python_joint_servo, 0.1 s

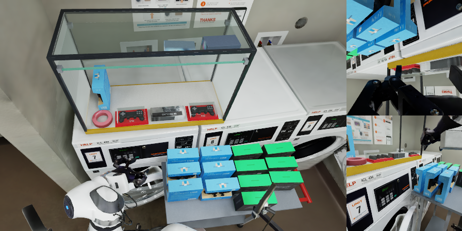R joints 73 -53 -18 -147 -69 79 102, 373 49 138, 60 -57 -56, 69 73 -1, 71. Camera 4 -12 1028, 58 -8 -81, -5 -100 7
arm.servo_j([1.274, -0.928, -0.320, -2.566, -1.203, 1.376, 1.785])
arm.gripper.move(0.071)

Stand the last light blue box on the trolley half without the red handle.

arm.servo_j([1.302, -0.961, -0.384, -2.540, -1.293, 1.508, 1.643])
